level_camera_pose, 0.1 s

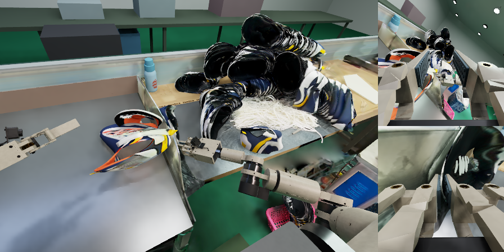R 4 571 491, -81 36 47, 46 -12 88, 5. L -265 336 327, 65 -2 76, 57 -66 -50, 34. Base. Head -26 45. Camera 631, 6 69 73, 100 -9 0
R501643373419536547546488588005 L434584332565498576557434450034 B500500500 E500500

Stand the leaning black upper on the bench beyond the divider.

R501642373419536547546488588000 E501500
